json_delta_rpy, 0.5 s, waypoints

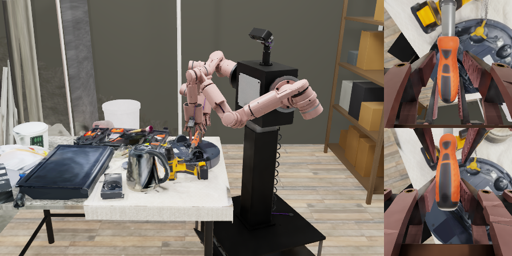R 319 23 182, 22 26 -94, 77 -64 1, 33. L 353 61 174, -13 -15 -98, 77 -64 0, 42. Camera 938 1615 838, -32 -88 -34, -94 34 0

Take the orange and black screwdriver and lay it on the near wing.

{"right": {"position": {"x": 2.6, "y": -10.9, "z": 0.1}, "grip": 0.00}, "left": {"position": {"x": 22.0, "y": 26.7, "z": 24.1}, "rotation": {"roll": -1.6, "pitch": -3.7, "yaw": -11.1}, "grip": 0.39}}
